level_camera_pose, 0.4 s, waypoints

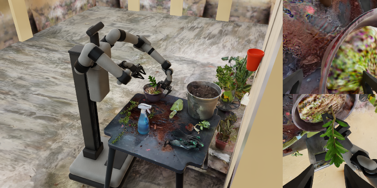R 19 1055 1791, 76 64 2, 30 -39 87, 42. L 158 1218 1788, -46 87 -18, -84 -36 41, 81. Camera 1299, 0 56 83, 100 0 0
R505764698576564502530461587042 L540805697454587482416464541081

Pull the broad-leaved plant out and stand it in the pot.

R510768701580560501523467591043 L538807698455588484416463539080
